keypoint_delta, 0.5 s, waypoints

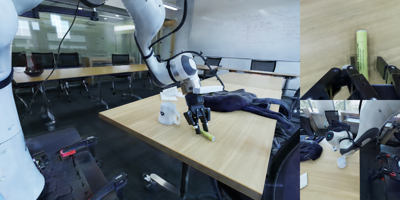R 233 327 592, 23 87 -43, -87 -1 -49, 42. Camera 345, 1 31 95, 100 -3 0

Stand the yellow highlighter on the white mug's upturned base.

R504503502506500503498501499
